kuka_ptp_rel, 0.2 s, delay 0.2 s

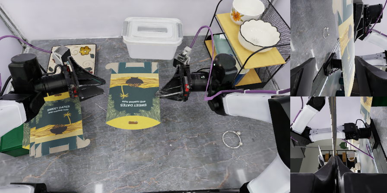R joints 15 104 46 54 -75 87, 289 -47 211, -1 100 0, -2 0 -100, 1. L joints -2 82 42 14 60 -56, 317 135 207, 42 -88 -22, -7 -27 96, 57. Camera -2 -8 707, 49 1 -87, 0 -100 -1

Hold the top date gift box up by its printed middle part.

R: PTP_REL {A1 0.03, A2 0.02, A3 -0.01, A4 0.00, A5 0.05, A6 -0.02}
R: GRIP(0.0)
L: PTP_REL {A1 -1.26, A2 4.19, A3 0.05, A4 7.65, A5 4.44, A6 -5.73}
L: GRIP(55.5)
